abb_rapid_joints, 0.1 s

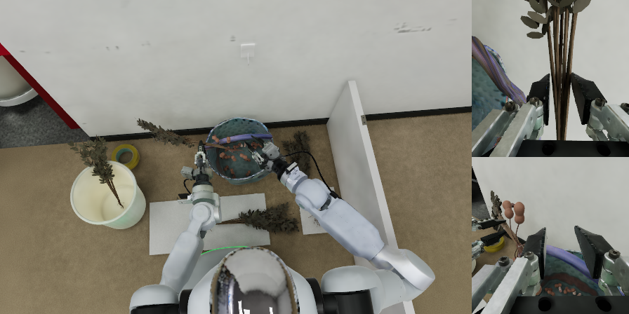R joints -53 45 -4 114 41 -15 5, 536 -58 477, 79 56 -25, 58 -82 0, 29. L joints 65 -77 -3 -102 -108 -29 -9, 574 120 391, 98 -2 -21, 21 12 97, 22. Camera 22 17 1636, 37 -2 -93, -9 -100 -2
T_ROB_R: MoveAbsJ [-52.9,44.8,-4.1,114.2,41.1,-14.7,4.9], vmax, fine, tool0;
T_ROB_R: g_MoveTo 28.5;
T_ROB_L: MoveAbsJ [65.0,-76.7,-3.3,-101.6,-108.1,-29.2,-9.4], vmax, fine, tool0;
T_ROB_L: g_MoveTo 21.7;

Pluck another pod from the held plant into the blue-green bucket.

T_ROB_R: MoveAbsJ [-52.9,45.1,-4.2,114.3,41.0,-14.7,5.0], vmax, fine, tool0;
T_ROB_R: g_MoveTo 29.9;
T_ROB_L: g_MoveTo 0.0;
